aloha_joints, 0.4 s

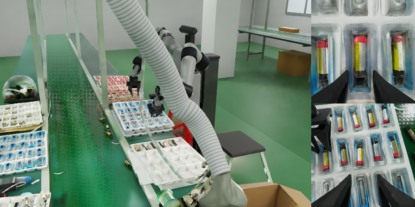R joints -46 100 -69 -135 31 6 -39, 289 -181 209, 10 61 -79, 98 -19 -2, 34. L joints -40 37 -91 -128 23 49 -6, 191 -79 89, -3 -52 -85, -100 6 0, 32. Camera 819 1706 864, -32 -88 -34, -94 34 0
[-0.699, 0.649, -1.580, -2.227, 0.399, 0.858, -0.099, 0.35, -0.801, 1.749, -1.202, -2.359, 0.535, 0.097, -0.687, 0.38]

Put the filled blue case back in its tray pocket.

[-0.724, 0.663, -1.562, -2.288, 0.443, 0.906, -0.089, 0.36, -0.801, 1.749, -1.202, -2.359, 0.535, 0.097, -0.687, 0.39]
